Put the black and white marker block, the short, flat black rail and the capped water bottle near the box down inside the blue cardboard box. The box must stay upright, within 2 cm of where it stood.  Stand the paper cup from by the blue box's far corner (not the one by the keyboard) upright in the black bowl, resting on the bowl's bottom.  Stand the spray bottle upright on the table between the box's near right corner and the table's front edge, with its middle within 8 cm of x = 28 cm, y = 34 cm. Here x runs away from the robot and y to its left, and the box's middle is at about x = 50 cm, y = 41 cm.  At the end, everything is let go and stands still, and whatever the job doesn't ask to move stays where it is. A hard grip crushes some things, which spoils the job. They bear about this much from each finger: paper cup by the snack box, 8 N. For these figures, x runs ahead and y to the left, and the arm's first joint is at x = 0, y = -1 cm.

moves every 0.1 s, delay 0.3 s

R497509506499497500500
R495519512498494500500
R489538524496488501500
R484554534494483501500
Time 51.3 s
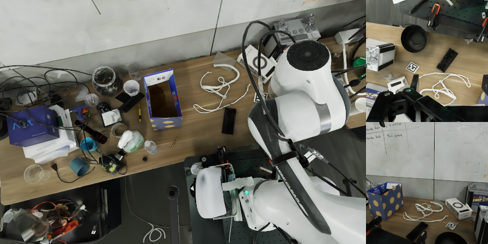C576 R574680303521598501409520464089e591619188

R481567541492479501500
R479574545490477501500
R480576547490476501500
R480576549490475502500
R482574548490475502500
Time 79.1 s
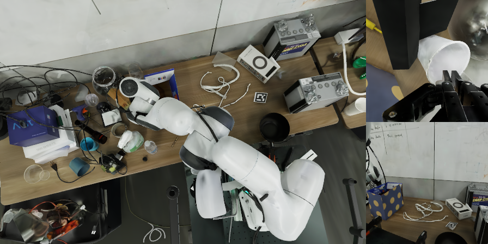C576 R428793376480589541431457559009e519685281

R504508498
R500503500
R497500501
R496499501
R496499501
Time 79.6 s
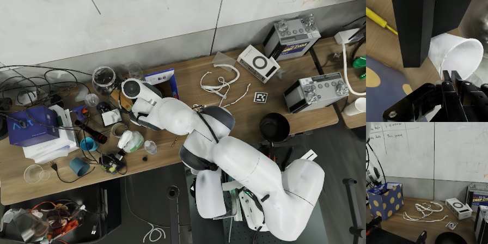C576 R432797374482590539431460560009e519683281

R496499501
R497499501
R497500501
R498501501
R499502501
R499502500
R500503500
R500503501
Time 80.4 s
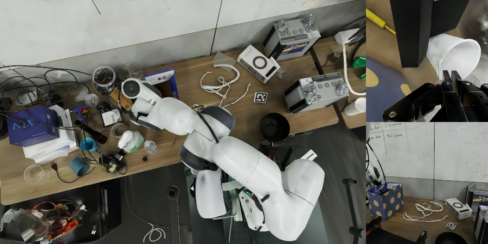C576 R431796374481590539431459559009e519683281

R500503501
R501503501
R501502501
hold
hold
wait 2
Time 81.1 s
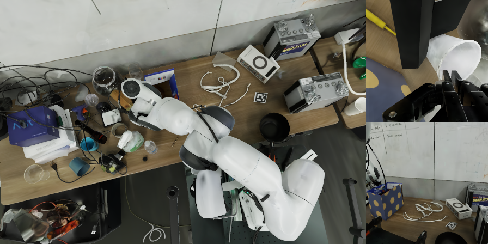C576 R431797374481590539431459559009e519683281

hold
hold
R499494499497509504518
R499488499494518508518
R491487496491530513514
R485487492488539516500
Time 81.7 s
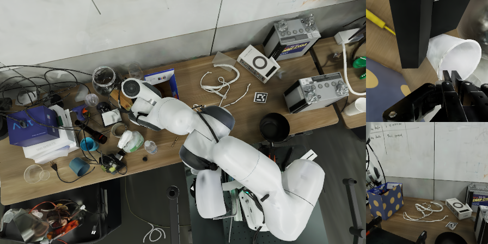C576 R430796374480590538434459563018e519683281

R480491488487544518500
R477495487487546518500
R483504492490540515500
R489511497492534512500
R496511502496523507500
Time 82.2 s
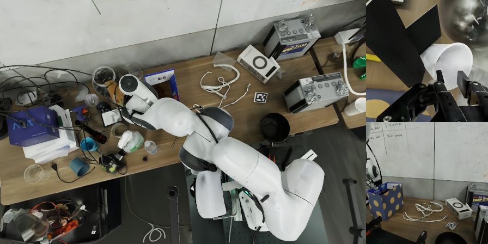C576 R424793371478592532480464591027e518685280

R499507506499514504500
R500502506501508501500
R499499505502505500500
R500497505502504500500
R500497504502504500500
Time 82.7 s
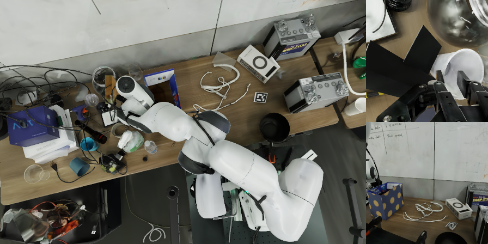C576 R423797369477593530503469595027e517689278

R501498503502503500500
hold
hold
hold
hold
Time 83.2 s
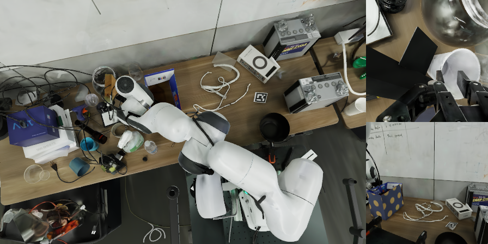C576 R423796371478592532506468595027e517690278

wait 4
R500507501
R499514501
R499519502
R497522504
R497521505
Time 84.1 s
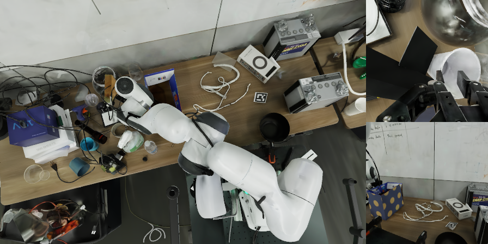C576 R423797370479592533506468595027e517692278

R496520505
R497518505
R497516504
R498515504
R499514503
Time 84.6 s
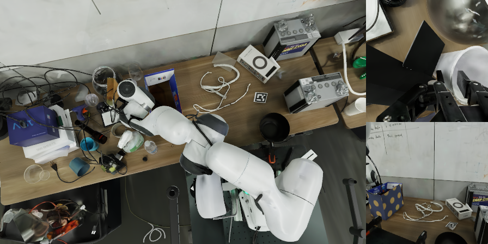C576 R423805370478592533506467594027e518699278

R499509503
R499505503
R500501504
R500499504
R501498504
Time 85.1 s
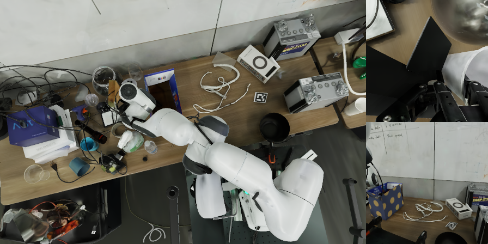C576 R423810370478592533506467594027e520706279

R501499504
R501499503
R501500502
hold
hold
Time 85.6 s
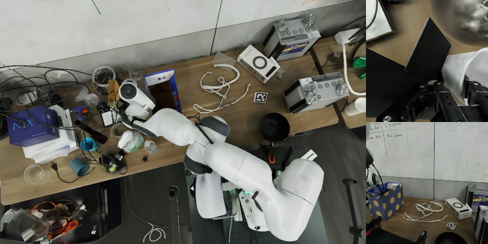C576 R422810371478592533506468594027e521707279

hold
hold
hold
hold
R500500499502500500482
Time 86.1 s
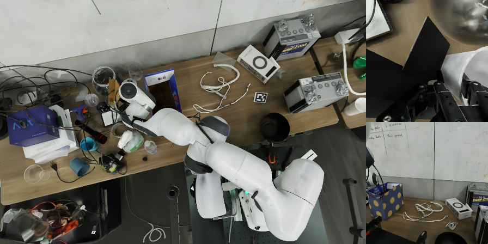C576 R423810371478592533506467594027e522708279

R500500498503500500482
R500500498502500500486
R500499498
R501499502503500500500
R502498505504500500500
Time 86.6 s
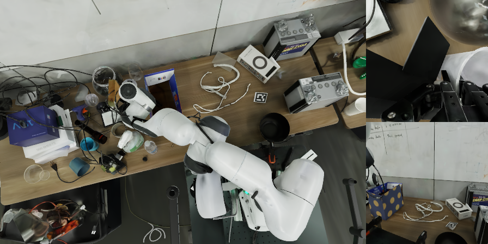C576 R422810371478592534506467594009e521708279

R502497507505500499500
R502496508505500499500
R502495508506500500500
R501495508506500500500
R501492507507500500500
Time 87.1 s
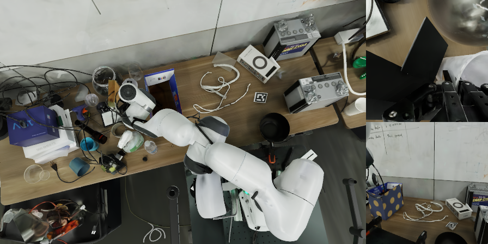C576 R423809372479590537506464593009e521708279

R501488507506500500500
R502482505505500500500
R503476503504500499500
R504473501
R505473499
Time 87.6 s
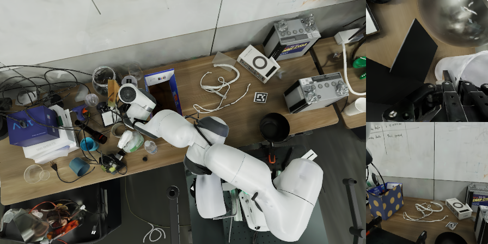C576 R422807375478588542506458590009e520706278

R505480498
R506488497
R507494497
R507497497
R506498498
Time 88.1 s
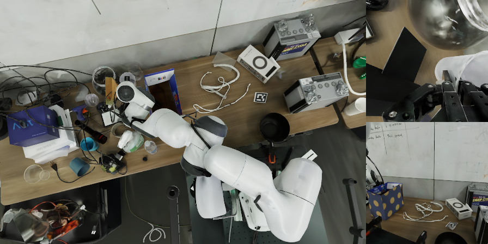C576 R421799376478587544506456589009e518700277

R506498498
R506500498
R505502499
R504502500
R502502501
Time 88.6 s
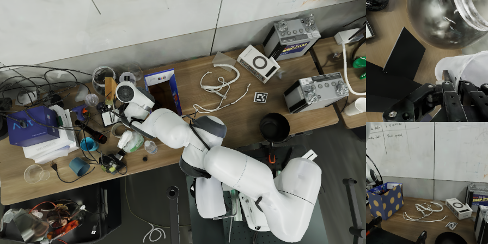C576 R422798375478587545506455589009e517697276

hold
hold
R498500500
R498500500
R498500500
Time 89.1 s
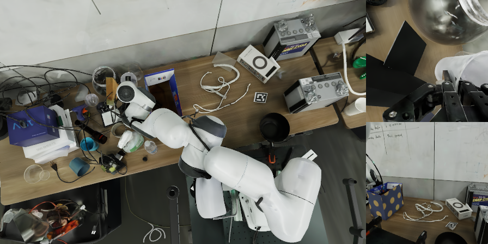C576 R423798375479587545505455589009e516695276

R498500500
R498501500
hold
R498500500
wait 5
R500502500
R500502500
R500493500
R500483500
R500469500
R502457500
R507447498499494499500
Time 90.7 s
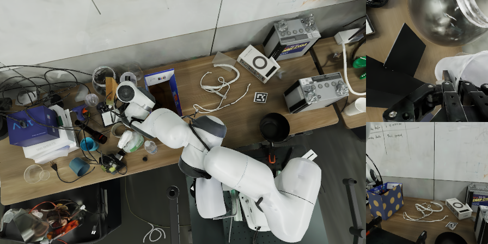C576 R422796376478587545505455589009e516692276

R512442496499488498500
R517439493498482498500
R519439490497478498500
R521438488496476498500
R521438486497474499500
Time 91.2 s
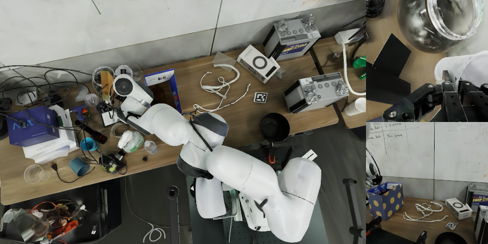C576 R421778379472585544494453588009e518679277

R524438483497473499500
R527440481498473498500
R536444477498472498500
R545449474498471497500
R561462469498469496500
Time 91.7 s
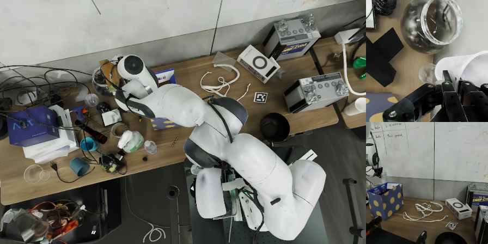C576 R425757380461586533469454583009e527659283

R574471466498467495500
R588483462498464495500
R596491460498462496500
R600495459499461496500
R601496459500461496500
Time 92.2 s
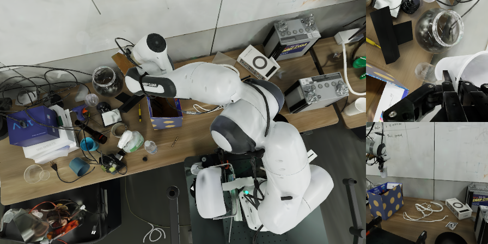C576 R445743376451586513436454562009e549640289

R599496459500461496500
R596495459500461496500
R595495460500461497500
R594494462501462497500
R594495464501462497500
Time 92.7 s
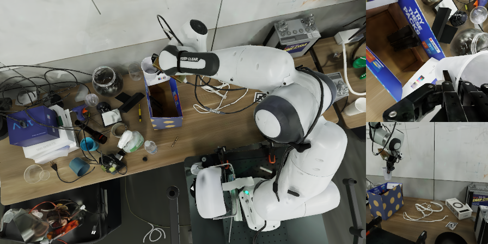C576 R480743366453587488413456523009e571629290

R594497465501462497500
R594502467502461496500
R594507468502461496500
R593514470502461495500
R593519471502462495500
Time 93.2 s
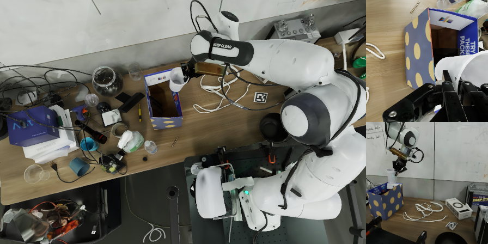C576 R510743357461587470412455483009e583624286

R593523472502462495500
R593524473502462496500
R593525474502461496500
R593524474502461496500
R593524475502461496500
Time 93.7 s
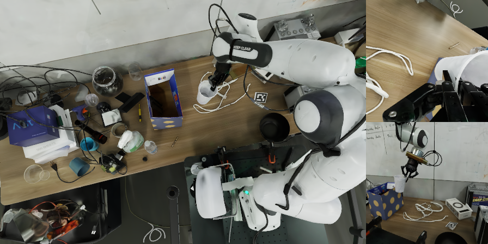C576 R541751349480588458431457442009e590623285

R593524475502461497500
R592524477503461497500
R591525478504461498500
R590524478504461498500
R589523478504461498500
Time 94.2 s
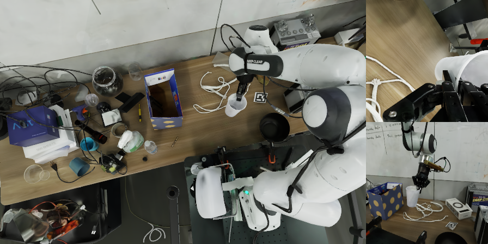C576 R574763340503589454467457416009e596623285

R588521478504461498500
R587520479504461499500
R576523481504465499500
R565526483505469500500
R542534488506479501500
